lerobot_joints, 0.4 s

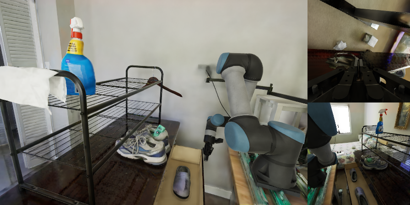R joints -256 -43 120 -129 -79 80, 254 -280 -176, 4 63 -78, -36 73 57, 1. Camera 308 691 447, 33 -91 -26, -94 -35 5
{"j1.pos": -256.1, "j2.pos": -43.5, "j3.pos": 119.9, "j4.pos": -128.8, "j5.pos": -79.3, "j6.pos": 79.6, "grip.pos": 1}

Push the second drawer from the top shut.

{"j1.pos": -254.8, "j2.pos": -42.7, "j3.pos": 118.8, "j4.pos": -128.4, "j5.pos": -78.1, "j6.pos": 80.9, "grip.pos": 0}
